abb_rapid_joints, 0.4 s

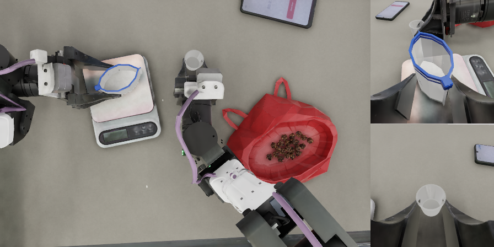R joints 39 128 49 72 38 3, 443 -73 36, 99 2 -12, 2 -100 2, 35. L joints -8 128 57 60 79 12, 397 86 58, 6 -100 -3, -100 -6 0, 49. Camera 302 0 706, 2 -9 -100, 2 -100 9
T_ROB_R: MoveAbsJ [39.3,127.9,48.7,72.2,37.9,3.0], vmax, fine, tool0;
T_ROB_R: g_MoveTo 34.7;
T_ROB_L: MoveAbsJ [-7.5,128.3,56.5,60.3,78.9,11.9], vmax, fine, tool0;
T_ROB_L: g_MoveTo 49.3;

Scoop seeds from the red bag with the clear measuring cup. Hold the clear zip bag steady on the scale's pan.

T_ROB_R: MoveAbsJ [34.6,107.6,41.2,55.2,26.0,-3.2], vmax, fine, tool0;
T_ROB_R: g_MoveTo 24.3;
T_ROB_L: g_MoveTo 44.5;
